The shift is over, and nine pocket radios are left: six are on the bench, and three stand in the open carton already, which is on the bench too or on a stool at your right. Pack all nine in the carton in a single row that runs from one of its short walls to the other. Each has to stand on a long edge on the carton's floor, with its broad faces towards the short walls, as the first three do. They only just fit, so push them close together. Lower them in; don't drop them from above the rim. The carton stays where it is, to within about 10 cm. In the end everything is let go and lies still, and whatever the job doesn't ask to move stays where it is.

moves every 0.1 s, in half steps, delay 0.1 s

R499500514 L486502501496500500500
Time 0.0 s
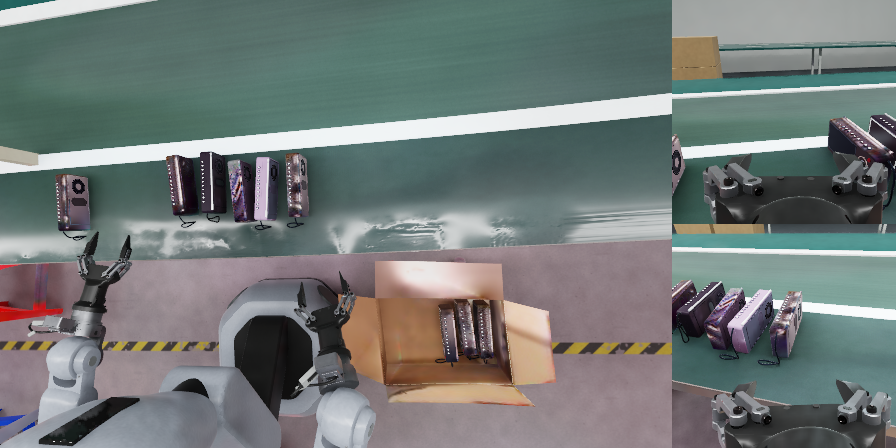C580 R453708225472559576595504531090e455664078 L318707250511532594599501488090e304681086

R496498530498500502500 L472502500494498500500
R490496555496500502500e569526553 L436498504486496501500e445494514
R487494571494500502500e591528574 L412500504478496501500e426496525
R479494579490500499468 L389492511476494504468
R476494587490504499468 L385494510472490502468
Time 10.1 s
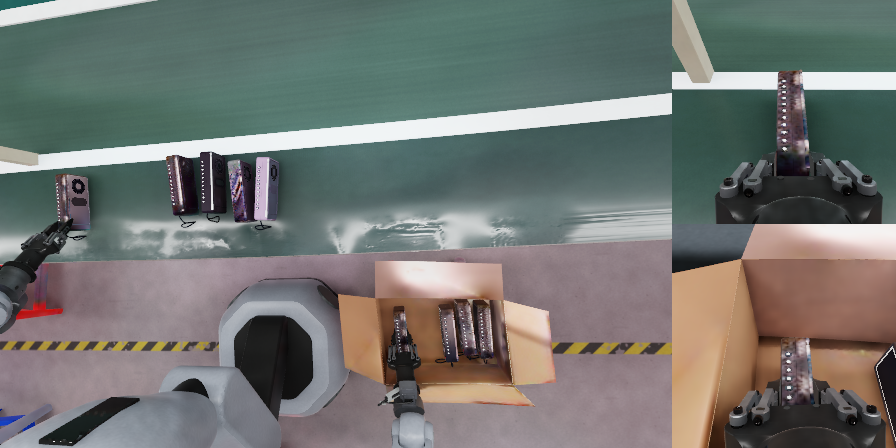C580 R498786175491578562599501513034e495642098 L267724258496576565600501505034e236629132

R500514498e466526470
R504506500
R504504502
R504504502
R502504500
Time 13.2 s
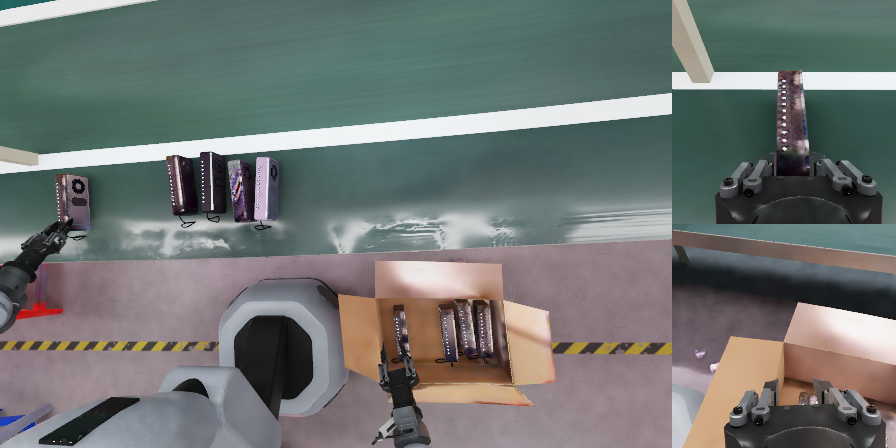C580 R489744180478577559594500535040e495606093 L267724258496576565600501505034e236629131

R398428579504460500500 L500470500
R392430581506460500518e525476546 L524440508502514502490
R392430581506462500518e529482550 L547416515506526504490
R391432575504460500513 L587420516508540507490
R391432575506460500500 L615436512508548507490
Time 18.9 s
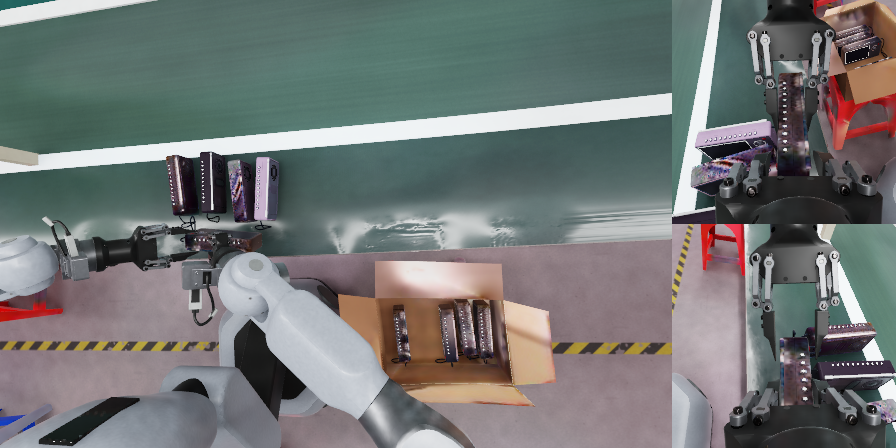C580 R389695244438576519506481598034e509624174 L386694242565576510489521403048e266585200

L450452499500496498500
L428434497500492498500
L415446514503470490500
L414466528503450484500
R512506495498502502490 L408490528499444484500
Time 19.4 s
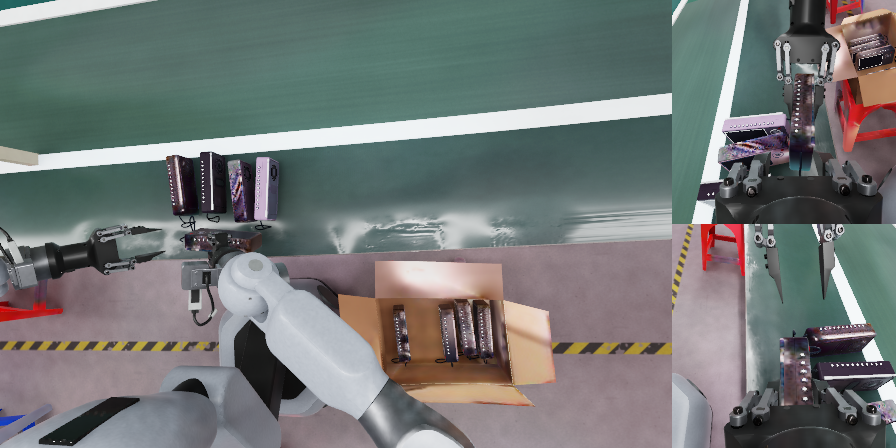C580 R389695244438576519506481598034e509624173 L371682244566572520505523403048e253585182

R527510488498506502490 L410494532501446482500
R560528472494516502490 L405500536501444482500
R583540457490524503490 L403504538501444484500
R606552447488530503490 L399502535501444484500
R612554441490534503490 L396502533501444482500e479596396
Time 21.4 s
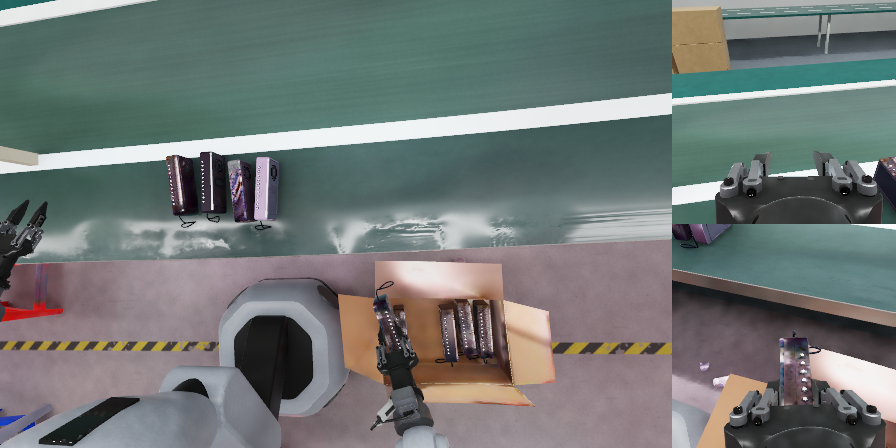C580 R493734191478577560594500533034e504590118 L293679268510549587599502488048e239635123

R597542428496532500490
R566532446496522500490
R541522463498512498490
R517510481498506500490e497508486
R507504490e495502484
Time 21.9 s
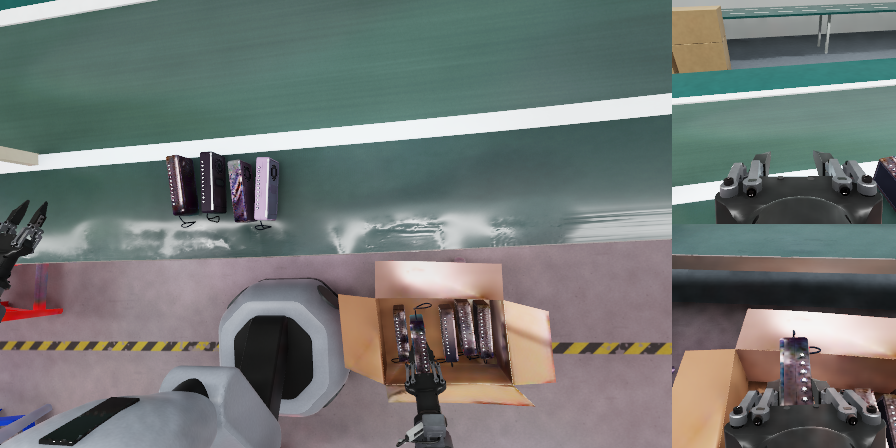C580 R510741178491578562599500513034e506594120 L293679268509549587599502488048e239635123

R502500496
R498504494
R499504492
R499502492
R500502496
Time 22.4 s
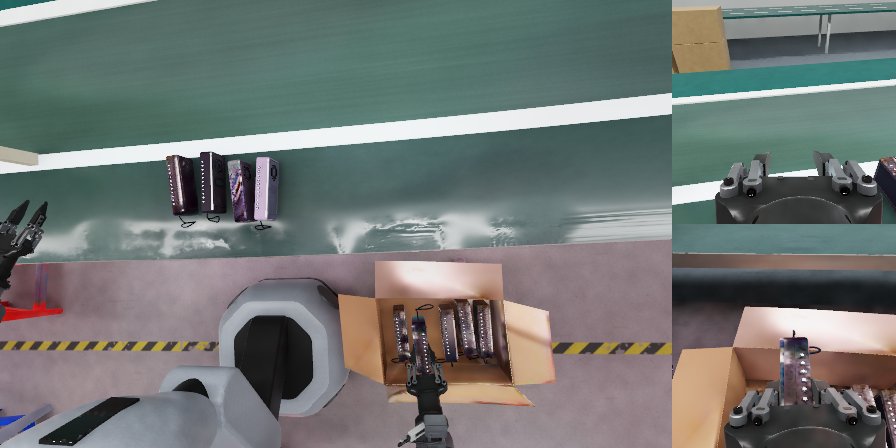C580 R511741177492578562599501512034e506595118 L293679268509549587599502488048e239635123

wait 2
R500516498
R502530496
R502552498
R504568498e522566526
R500550496e510550501
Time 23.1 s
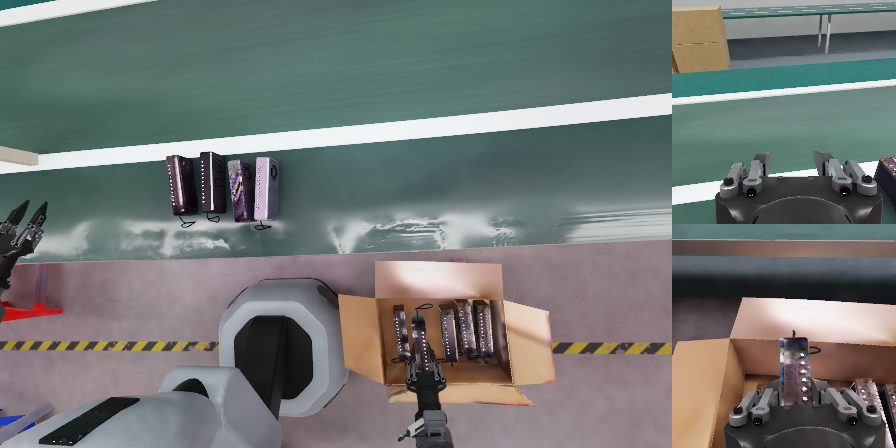C580 R511749177492578562599501513034e509601123 L293679268509549587599502488048e239635123

R504548498
R504564498502500502490
R500552500e510552525
R504552494498498502490e498548476
R506562498500504504490
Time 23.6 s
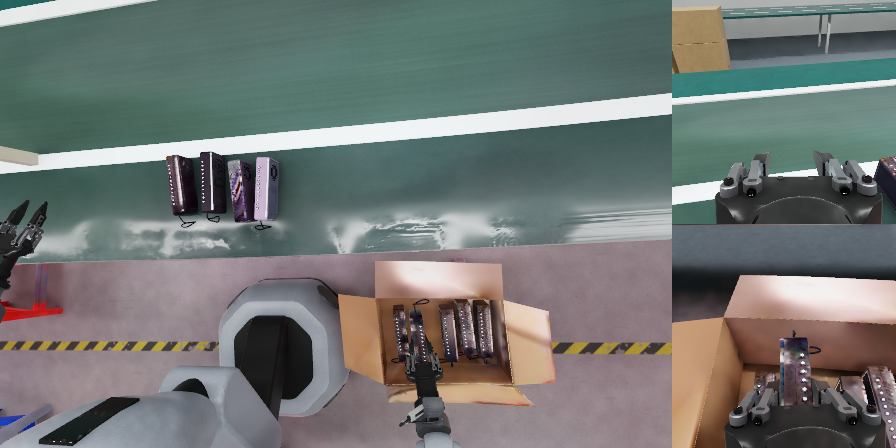C580 R510763176490578562599502513034e512615129 L293679268509549587599502488048e239635123

R504550504
R501548508502500504490e471562420
R500562502499500510490e458582405
R510548507502504506490
R511546515502502504490
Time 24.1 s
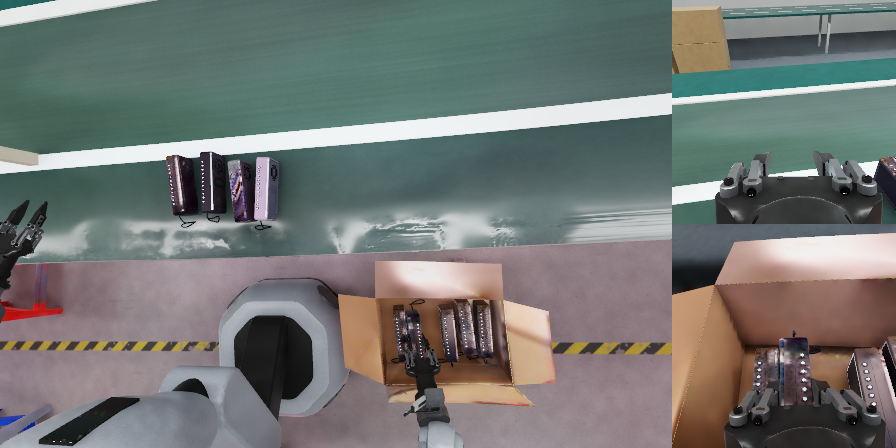C580 R509778174485578561599509513034e506631112 L293679268509549587599502488048e239635123

R498556506499500508490e459580457
R498542500500502506490e455568451
R498516504
R485504507
R476502506e474514468
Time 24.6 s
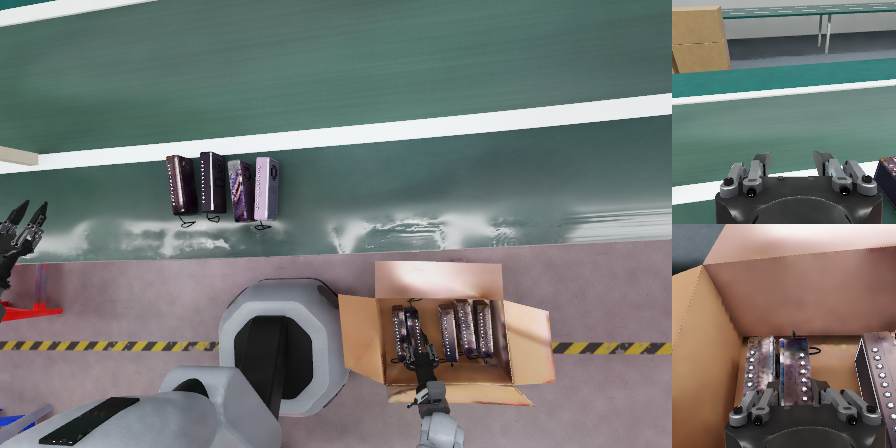C580 R508787174482577561598513513034e498644104 L293679268509549587599502488048e239635123

R468502506e467518460
R471502508
R468502506
R462502503
R458502503500496506490e478514476
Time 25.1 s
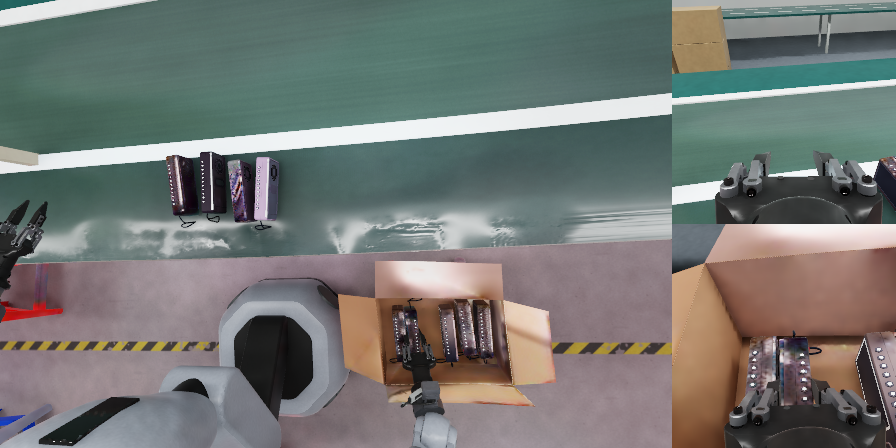C580 R507787175486578562599510511034e494645099 L293679268509549587599502488048e239635123

R460502503500496506490e476516474
R500500500500500500490
R500500500500500500490
R506502500
R506500500
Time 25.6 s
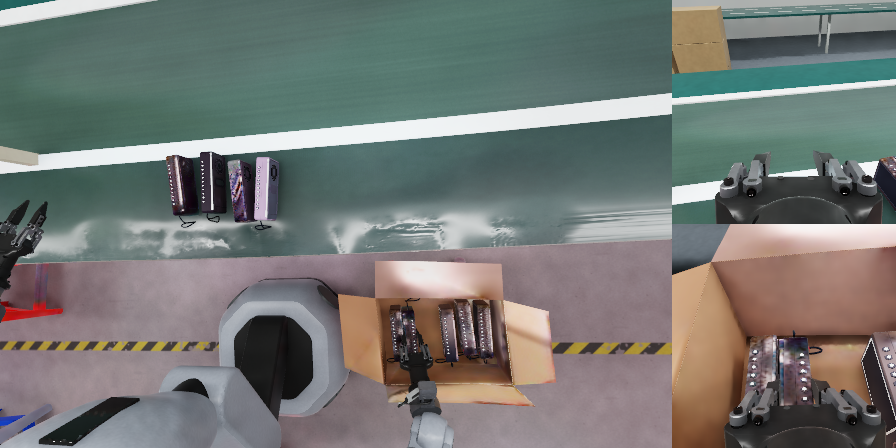C580 R505787174485578561599510511034e492647096 L293679268509549587599502488048e239635123

R504500502
Re511494511
Re511494511
hold
hold
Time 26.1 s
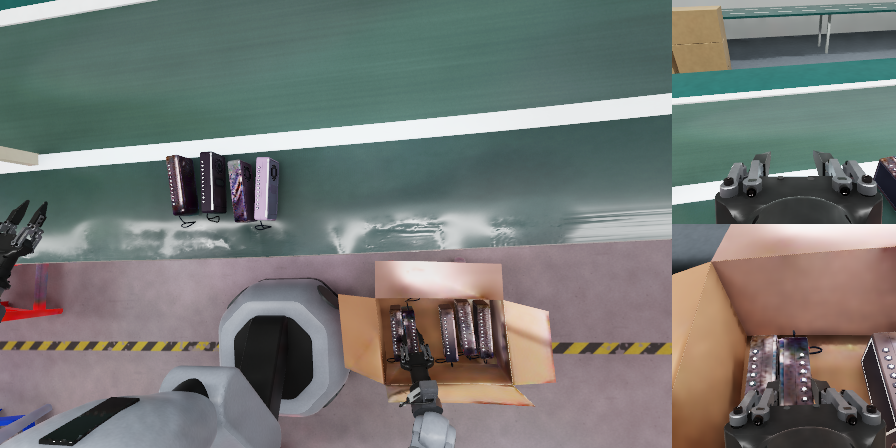C580 R505787174484578561599511512034e493646097 L293679268509549587599502488048e239635123

hold
R496500502
R490500501
R484500503500500502490
R478500503e485510487
R480500503e483512485
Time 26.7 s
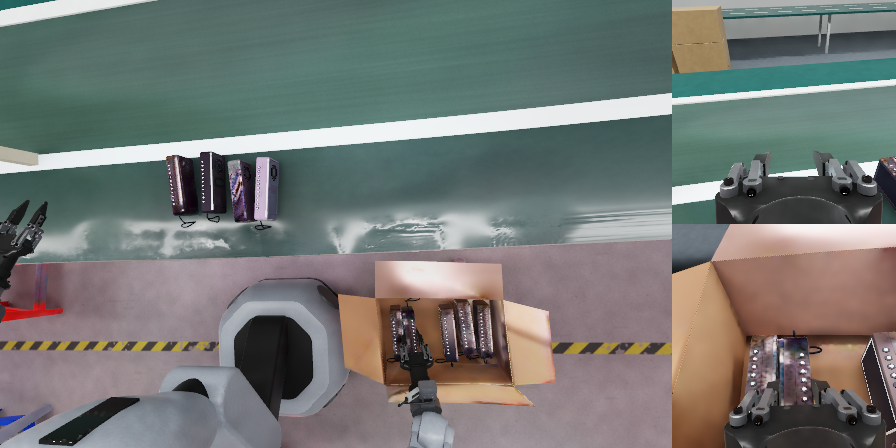C580 R505787174485578561599510512034e493646097 L293679268509549587599502488048e239635123

R476500504
R472500504502498506490
R470500504502498506490
R470502502
R474502500
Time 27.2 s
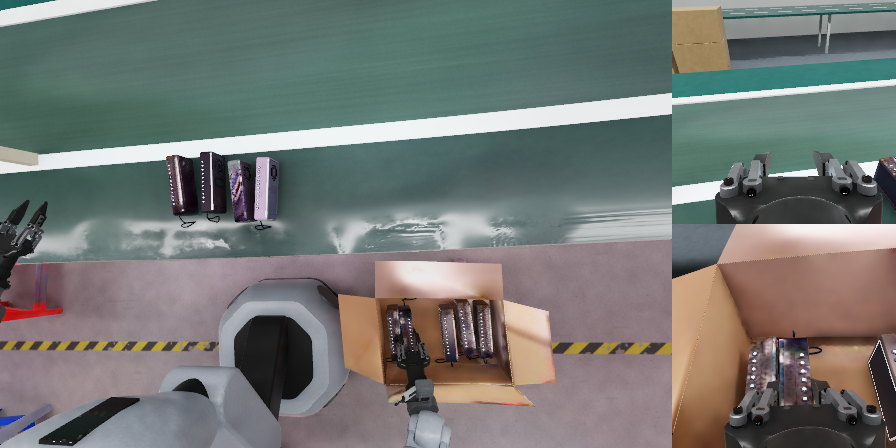C580 R503787175485577561599511511034e491647095 L293679268509549587599502488048e239635123

R474502500
R474502498e491506491
R476500498500496504490e491506491
R480500499
R482502499
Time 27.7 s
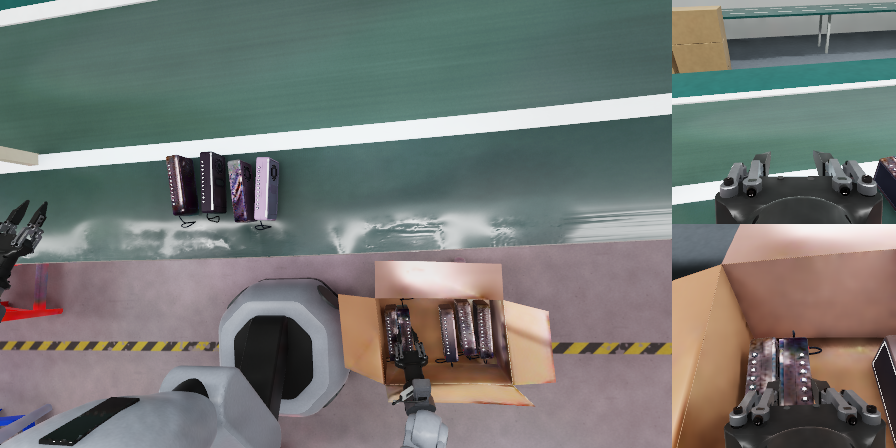C580 R501787176484577562599511511034e490648094 L293679268509549587599502488048e239635123

R486502497
R486502497
R486500499
R486500499
R486502497
R486502497
R486500499
R486500499
R486502497
R486502497
R482500497
R478500497
R474502496
R474502496
R480500495
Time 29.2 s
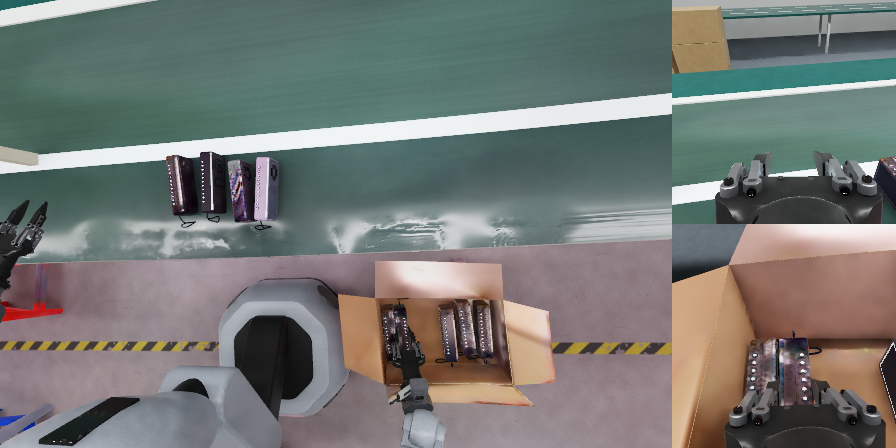C580 R499787176484577562599511512034e489648093 L293679268509549587599502488048e239635123

R482500495
R486502495
R488502493
R488502493
R488502495
R490502495
R490502495
R490502495
R490502495
R490502495
R490502495
R490502495
R490502495
R490502495
R496502496
R502502496
R504500498500500502514
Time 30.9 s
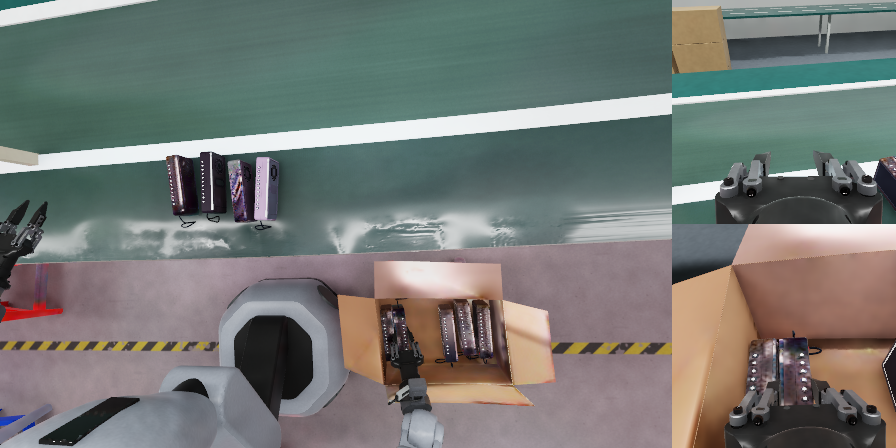C580 R498787176483577562599512512034e489648093 L293679268509549587599502488048e239635123

R504502498498500502506
hold
hold
hold
hold
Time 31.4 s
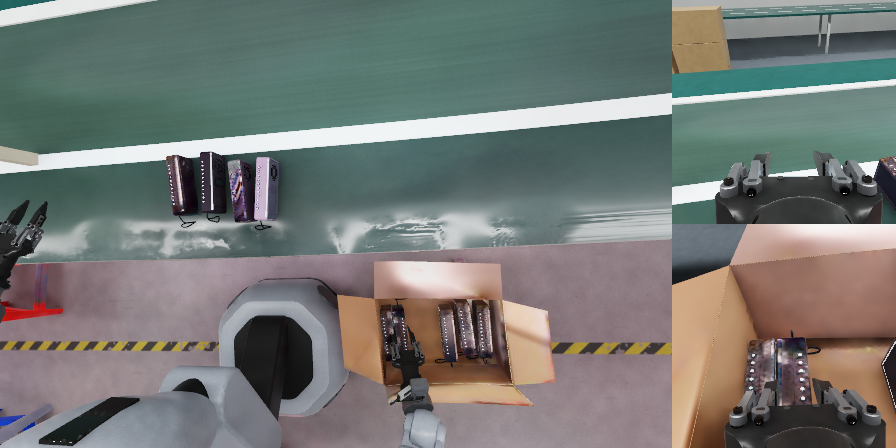C580 R498787176482577561598513512039e490647093 L293679268509549587599502488048e239635123

R502486498
R504472498
R506438494
R513412493
R517386487e502396470
R515370481e492382467
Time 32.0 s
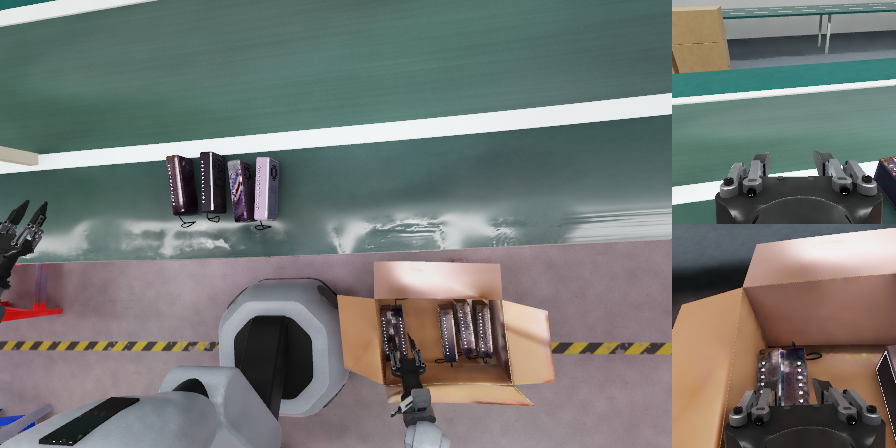C580 R498774173481578560598514513039e491635091 L293679268509549587599502488048e239635123

R491374513496502496500
R467386546492502493500
R440392584492500495500
R434400592490500497500
R427404597492500497500
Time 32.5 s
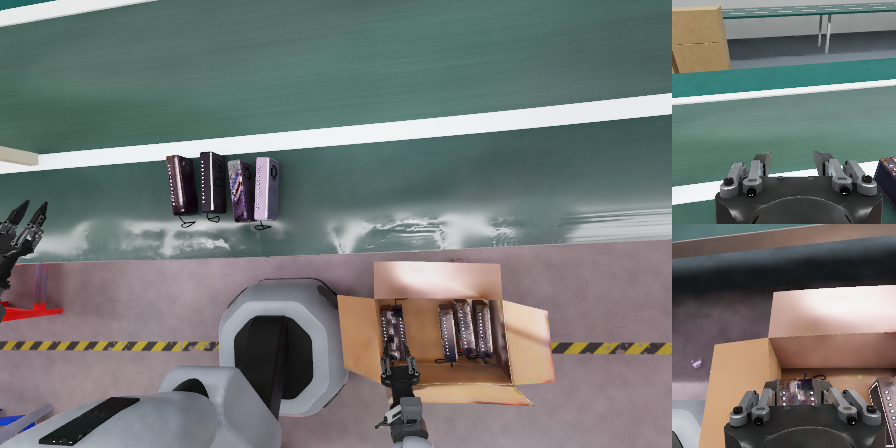C580 R492747179485583554599512509039e490610087 L293679268509549587599502488048e239635123

R429408598492500495500
R425414599494498496500e524488530
R423416603496498496500e539500547
R421426601496500496500
R421430605498500494500
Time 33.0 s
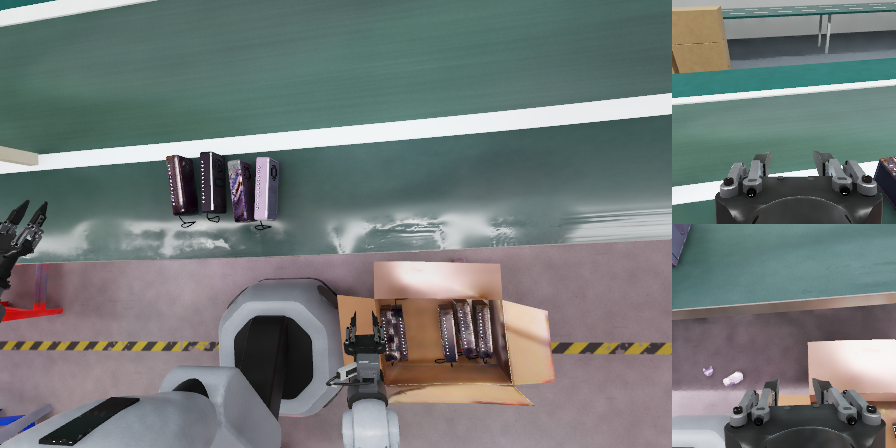C580 R474727201489588545599510505039e496607096 L293679268509549587599502488048e239635123

R418434613502500494519e571528615
R416440613504500496519e572516647
R417454605504500496513
R418460611506500494500
R416466613510502495500
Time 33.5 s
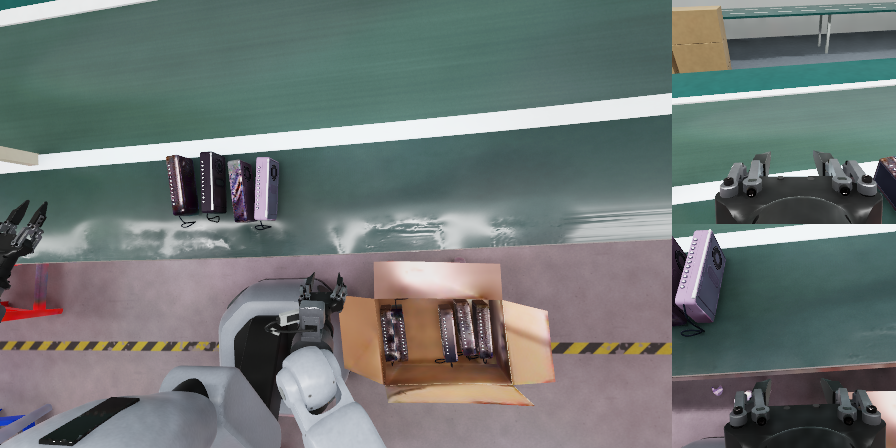C580 R453714226493589545600507503057e510615127 L293679268509549587599502488048e239635123

R418472615512502495500
R418482611512504497500
R418488617514504497500
R418496613514504495500e451540659
R420498613516506495500e439554640
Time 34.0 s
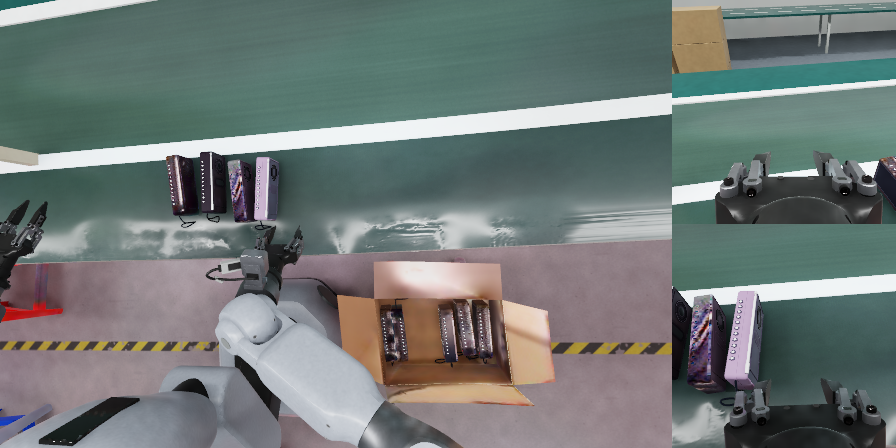C580 R432710254497584553600503500057e509620173 L293679268509549587599502488048e239635123

R423504599514506499500
R432502594512506499500
R455500567510506499500
R473498544506504498500
R493498520
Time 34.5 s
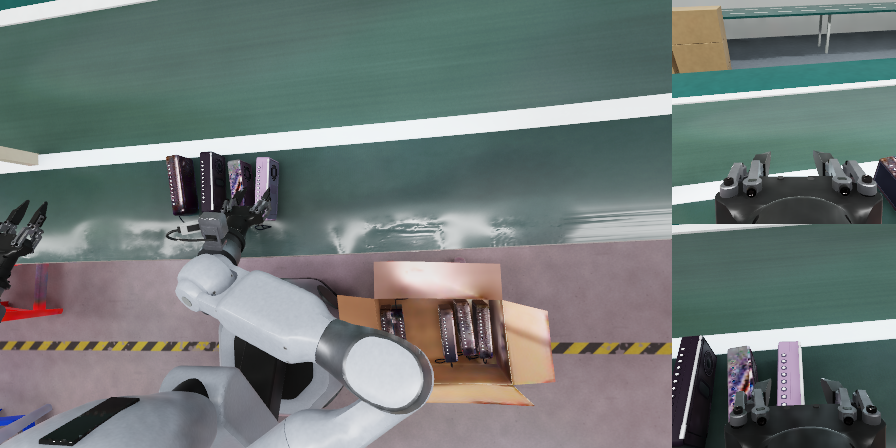C580 R415711275501579562600501497057e495628199 L293679268509549587599502488048e239635123

R499496510e498510502
R502496504e500510496
R502498504
R502496504
R504496504
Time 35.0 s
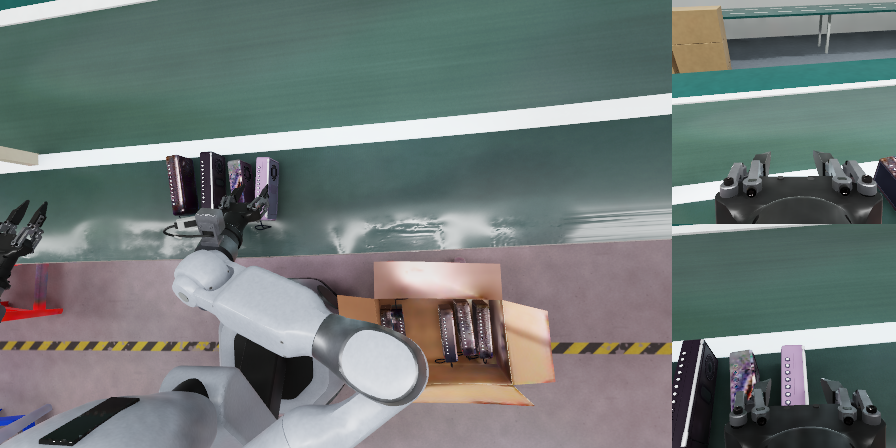C580 R414711276501578562600501497057e494630201 L293679268509549587599502488048e239635123

R502496504
hold
hold
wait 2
R500514506
R499526512502498500500
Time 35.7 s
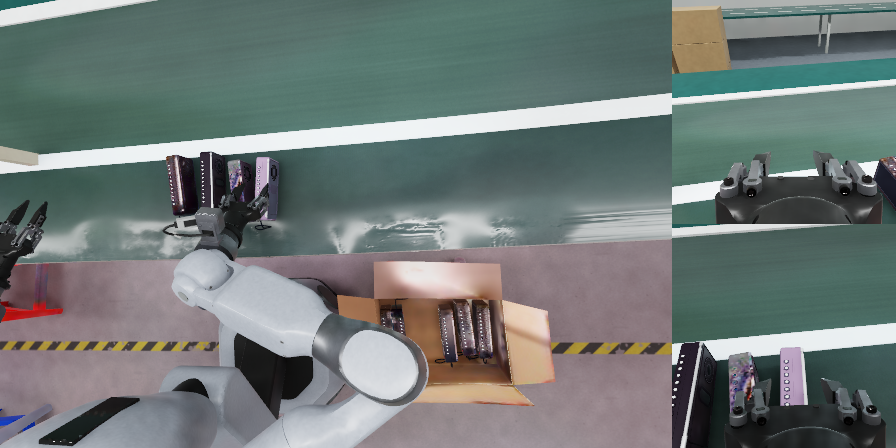C580 R414710277502578562600501496057e494630201 L293679268509549587599502488048e239635123

R497538514
R499540508
R500534506
R502528506
R500524504
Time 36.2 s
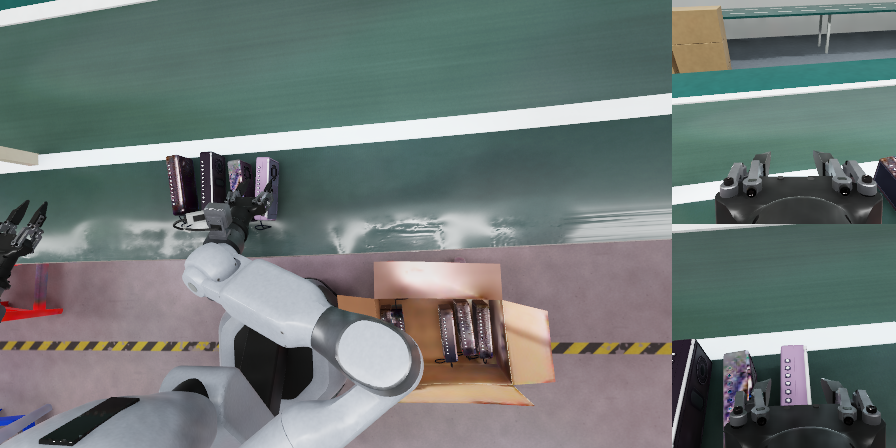C580 R414718280501577563600501497057e492633202 L293679268509549587599502488048e239635123

R500514500
R498512500e500514496
R498512502e498514496
R500516500
R500512502
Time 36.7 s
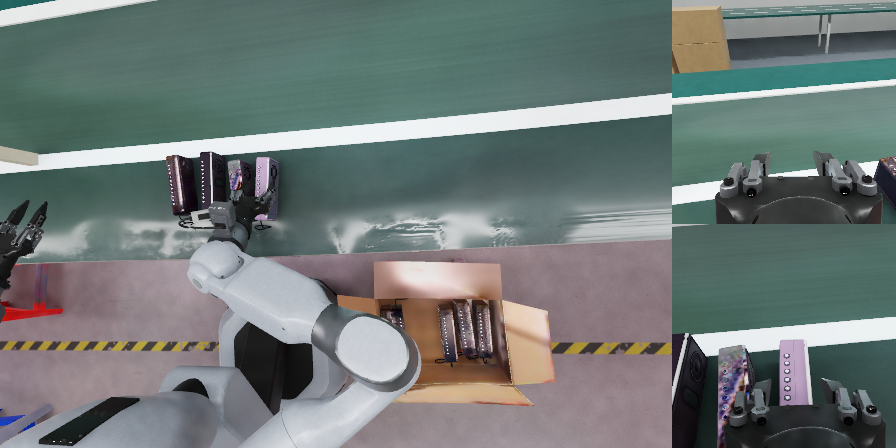C580 R414722281501578563600501497057e491636202 L293679268509549587599502488048e239635123

R498514502
R498510500
R498506498500500500460
R498502500500500500460
R498502498500498500460
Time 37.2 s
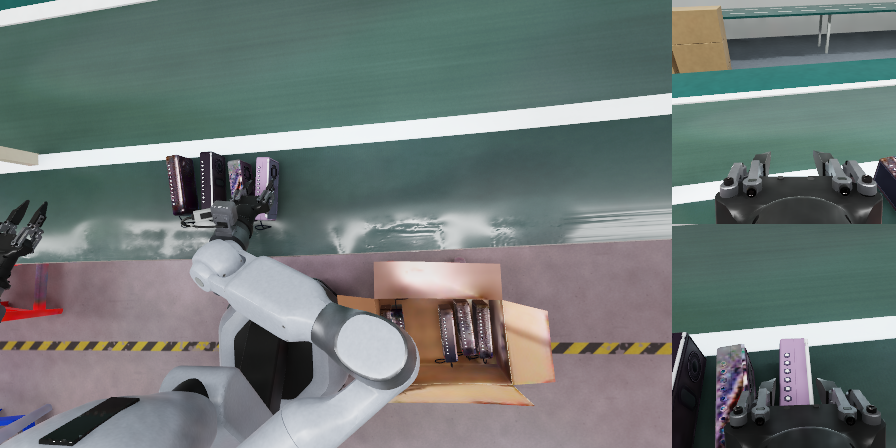C580 R414723281501577563600501497040e491637202 L293679268509549587599502488048e239635123

R500504498500498500467
R500502498500500500467
R500502498500500500467
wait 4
R500488498
R500472498
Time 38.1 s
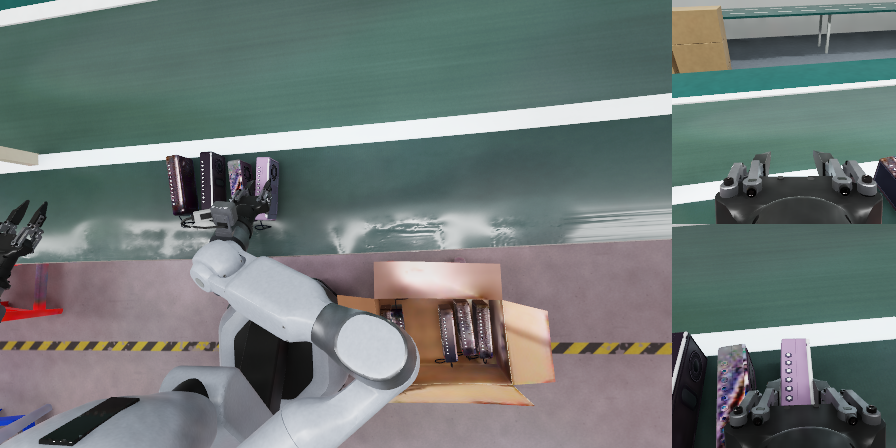C580 R414723281501577564600501497034e492636201 L293679268509549587599502488048e239635123

R519442483504496502490
R536416474510494507490
R564432446514492507490
R579458423514490507490e584468347
R593488404508494507490e571466330
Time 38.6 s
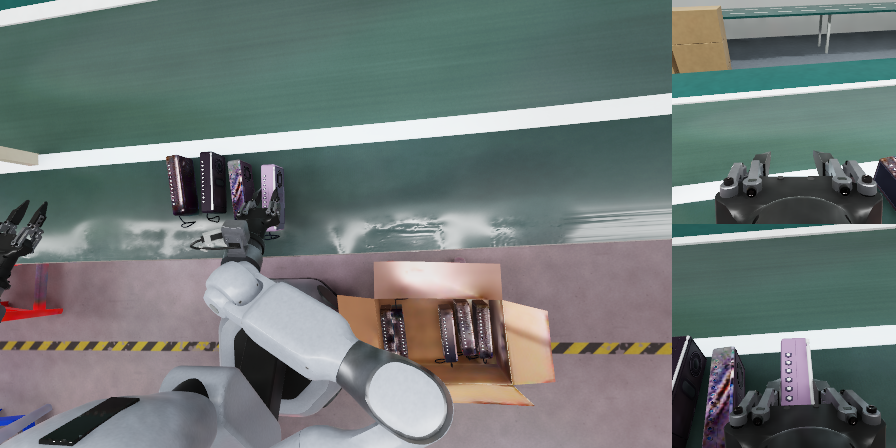C580 R425712272495574567600504503034e503628185 L293679268509549587599502488048e239635123

R591500402506496504490
R591500404506498502490
R591506402504498502490
R589508400
R593510400502500500490
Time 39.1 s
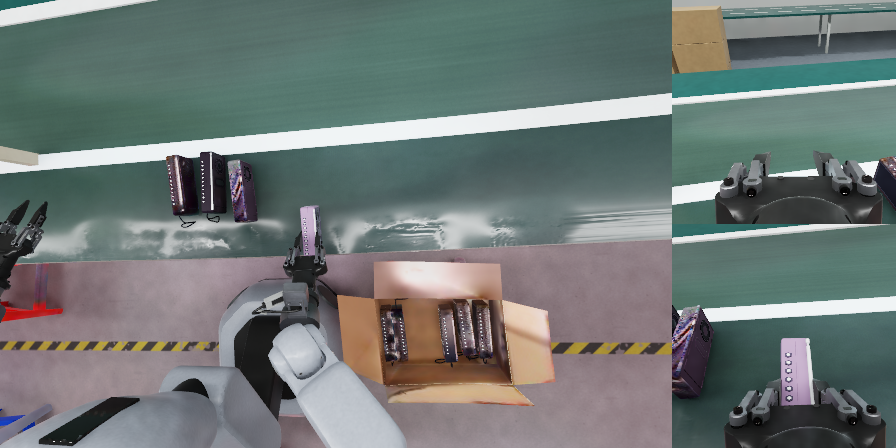C580 R448713247490570570599507507034e513614144 L293679268509549587599502488048e239635123

R591512400502500498490
R591514400e467406430
R591522400498500496490e467410458
R591526398498498494490
R593536400496500494490
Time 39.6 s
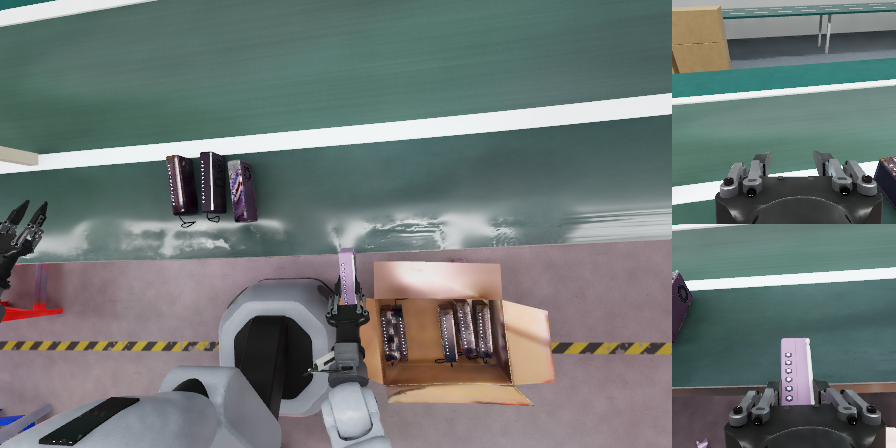C580 R470717221489570571599506509034e507593122 L293679268509549587599502488048e239635123

R591546400494500496490
R590552406494498496490
R592558408492498493490e507498522
R590560408492498493490e512510527
R586562408492496493490
